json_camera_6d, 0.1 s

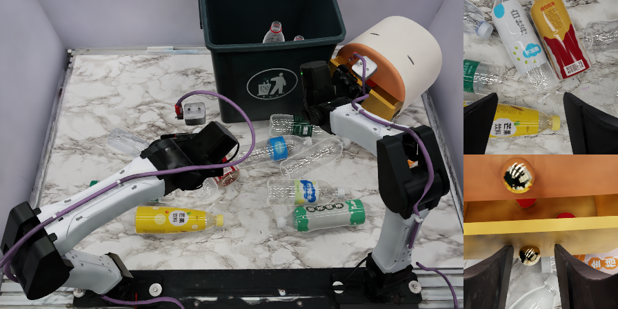R 323 -161 1026, 76 -40 51, 62 70 -37, 46. L -84 18 896, -7 -26 96, 99 -9 5, 71. Camera 974, 0 -48 -87
{"right": {"position": [0.323, -0.161, 1.026], "rotation": [0.207, -0.592, -0.779, 0.615, 0.698, -0.367], "gripper": 0.046}, "left": {"position": [-0.084, 0.018, 0.896], "rotation": [-0.078, -0.960, -0.268, 0.995, -0.094, 0.046], "gripper": 0.071}}

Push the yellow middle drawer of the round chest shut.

{"right": {"position": [0.343, -0.178, 1.047], "rotation": [0.202, -0.613, -0.764, 0.642, 0.672, -0.369], "gripper": 0.046}, "left": {"position": [-0.084, 0.018, 0.896], "rotation": [-0.078, -0.960, -0.268, 0.995, -0.094, 0.046], "gripper": 0.072}}
